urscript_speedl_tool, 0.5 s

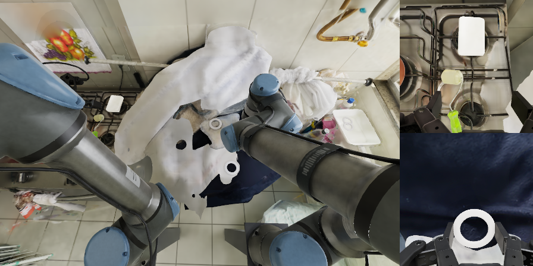R 198 695 378, 4 100 4, -2 4 -100, 56. L -535 691 507, 1 93 37, 100 0 -3, 88. Camera 901, -1 88 47, 100 1 0

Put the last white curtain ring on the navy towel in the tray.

speedl(in_tool([0.050, 0.003, -0.028, 0.00, -0.01, 0.12]), a=5) # right
rq_move(122) # right
speedl(in_tool([0.000, 0.000, 0.000, 0.00, 0.00, 0.00]), a=5) # left
rq_move(0) # left
